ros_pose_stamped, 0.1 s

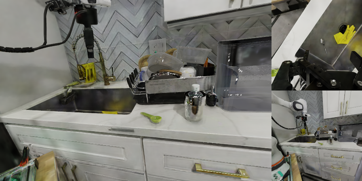R 398 138 263, -5 23 -97, 29 94 21, 87. Camera 246 -391 273, 52 79 -33, 81 -58 -12
pose: {position: {x: 0.3978, y: 0.1381, z: 0.2632}, orientation: {x: -0.142, y: -0.983, z: -0.111, w: 0.044}}
gripper: {position: 0.0874}

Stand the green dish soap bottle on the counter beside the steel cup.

pose: {position: {x: 0.4180, y: 0.1103, z: 0.2614}, orientation: {x: -0.142, y: -0.984, z: -0.099, w: 0.040}}
gripper: {position: 0.0825}
